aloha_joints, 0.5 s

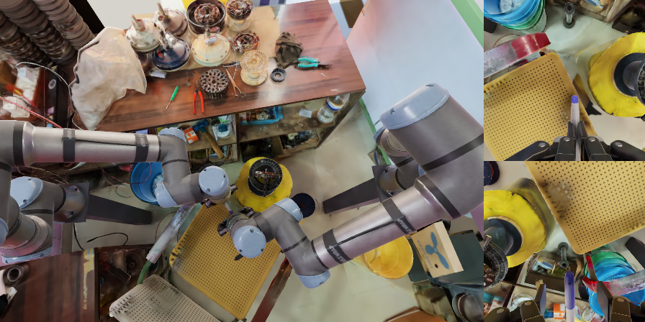R joints 27 -122 -93 -54 70 -92, -98 5 61, 30 17 -94, -49 87 0, 58. L joints -171 -118 -97 -56 90 -110, -30 41 62, 0 1 -100, 48 -88 -1, 7. Camera -178 -29 962, 31 -1 -95, -6 -100 0
[-2.978, -2.063, -1.685, -0.973, 1.570, -1.917, 0.08, 0.479, -2.131, -1.624, -0.943, 1.218, -1.608, 0.66]

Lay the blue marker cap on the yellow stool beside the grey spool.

[-2.978, -2.063, -1.685, -0.973, 1.570, -1.917, 0.00, 0.476, -2.140, -1.624, -0.942, 1.219, -1.612, 0.00]
